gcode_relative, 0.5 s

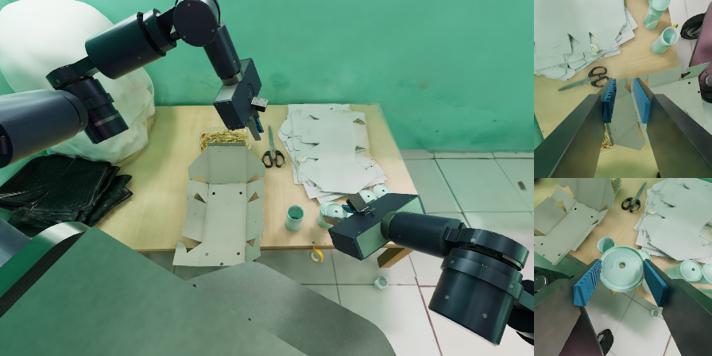R 460 17 172, 33 54 -77, 86 -52 0, 47. L 563 281 221, 8 -31 -95, -97 -25 0, 20. Base. Head 28 55. Camera 145 37 700, 51 26 -82, 46 -89 0

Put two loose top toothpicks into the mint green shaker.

T1 G91 G1 X0.0 Y0.0 Z0.0 A0.0 B0.0 C0.0 S3.0
T2 G91 G1 X60.2 Y92.5 Z-64.7 A11.8 B2.3 C13.2 S20.5
